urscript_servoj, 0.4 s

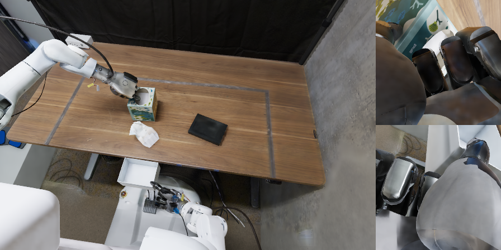R joints -98 -20 0 -122 49 -50 -9, 221 -29 -40, 26 97 -1, 0 1 100, 71, tips -28 -129 243, -28 -216 242, -3 -143 149, 20 -139 146, 38 -146 136. L joints 0 44 52 -80 90 -67 17, 568 132 120, 31 4 -95, 13 -99 0, 13, tips -17 149 236, -19 170 236, -4 148 150, 15 150 144, 34 154 132. Camera 31 -214 876, 50 8 -87, 16 -99 0
servoj([-1.7158, -0.3560, 0.0057, -2.1364, 0.8622, -0.8799, -0.1615]) # right
rq_move(66) # right
set_thumb([-0.028, -0.129, 0.243]) # right
set_index([-0.028, -0.216, 0.242]) # right
set_middle([-0.003, -0.143, 0.149]) # right
set_ring([0.020, -0.139, 0.146]) # right
set_little([0.038, -0.146, 0.136]) # right
servoj([0.0022, 0.7653, 0.9133, -1.3891, 1.5659, -1.1744, 0.2930]) # left
rq_move(220) # left
set_thumb([-0.017, 0.149, 0.236]) # left
set_index([-0.019, 0.170, 0.236]) # left
set_middle([-0.004, 0.148, 0.150]) # left
set_ring([0.015, 0.150, 0.144]) # left
set_little([0.034, 0.154, 0.132]) # left

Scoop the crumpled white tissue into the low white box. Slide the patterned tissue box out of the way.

servoj([-1.7139, -0.3536, 0.0026, -2.1359, 0.8630, -0.8790, -0.1613]) # right
rq_move(184) # right
servoj([-0.0949, 0.7412, 1.0627, -1.3536, 1.6072, -1.1367, 0.4054]) # left
rq_move(255) # left
